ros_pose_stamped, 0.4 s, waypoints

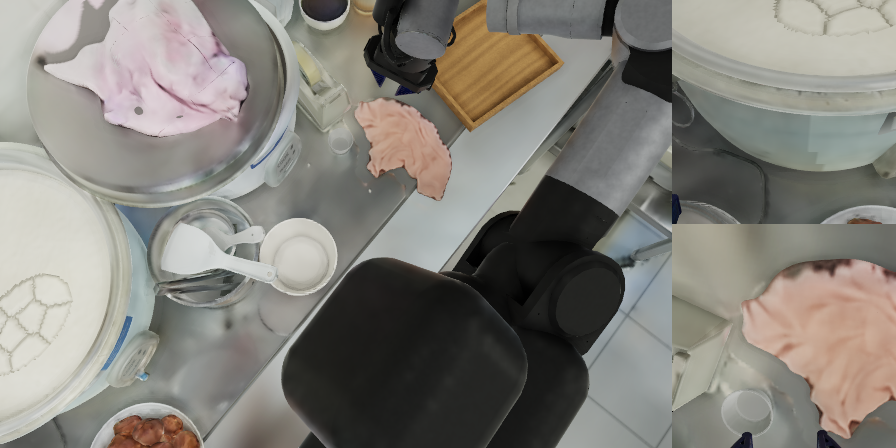R 323 -438 176, 16 -9 -98, -97 -19 -15, 30. L 346 404 300, 76 -33 -57, -41 -91 -2, 103. Camera 117 -4 1072, 14 -19 -97, -80 -60 0
right_pose: {position: {x: 0.3233, y: -0.4381, z: 0.1759}, orientation: {x: -0.765, y: 0.637, z: -0.093, w: 0.017}}
right_gripper: {position: 0.0305}
left_pose: {position: {x: 0.3461, y: 0.4039, z: 0.2998}, orientation: {x: 0.864, y: -0.190, z: 0.457, w: 0.091}}
left_gripper: {position: 0.1034}

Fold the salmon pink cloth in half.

right_pose: {position: {x: 0.3196, y: -0.4480, z: 0.1495}, orientation: {x: -0.659, y: 0.752, z: 0.001, w: -0.003}}
right_gripper: {position: 0.0299}
